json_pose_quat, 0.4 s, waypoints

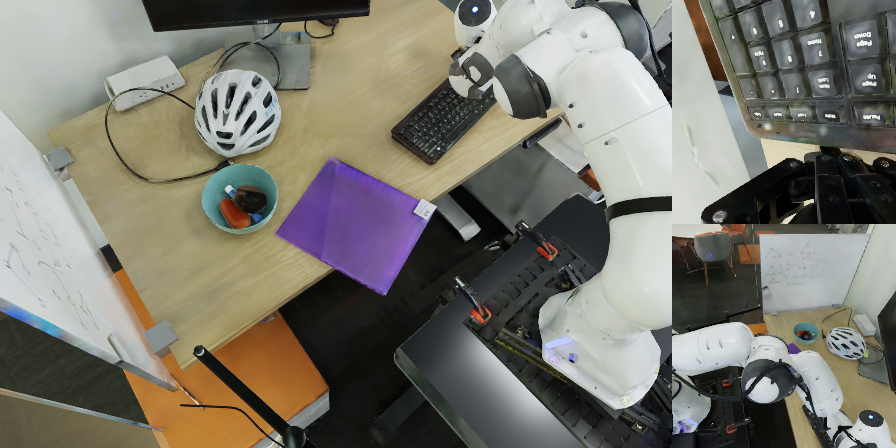R 659 -474 18, 21 -55 -81, 21 83 -51, 1. Camera 121 510 987, 34 -30 -89, -65 -76 1
{"arm": {"position": [0.659, -0.474, 0.018], "rotation": [0.132, 0.070, 0.948, -0.281], "gripper": 0.001}}

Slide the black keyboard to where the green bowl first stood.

{"arm": {"position": [0.670, -0.475, 0.026], "rotation": [0.135, 0.071, 0.947, -0.281], "gripper": 0.000}}
